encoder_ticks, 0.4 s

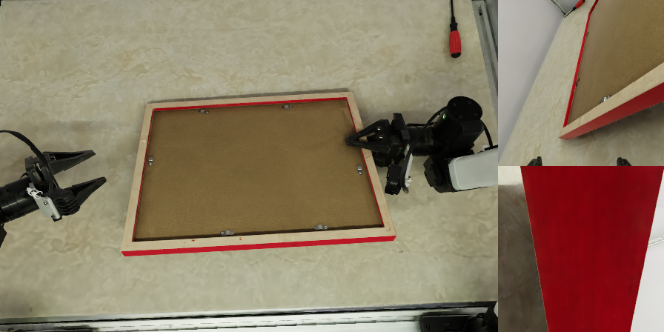R joints 6 131 48 69 -84 -81, 352 -194 69, -1 100 -3, 39 3 92, 19. L joints 6 86 26 25 63 76, 309 277 120, 45 -86 -26, -73 -18 -66, 49. Camera 141 9 758, 25 -1 -97, -4 -100 0
2120,3534,2596,2835,1089,1128,19,2113,3023,2339,2329,2770,2912,49

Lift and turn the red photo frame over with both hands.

2120,3533,2595,2834,1089,1128,7,2080,3364,2412,2796,2893,2997,50
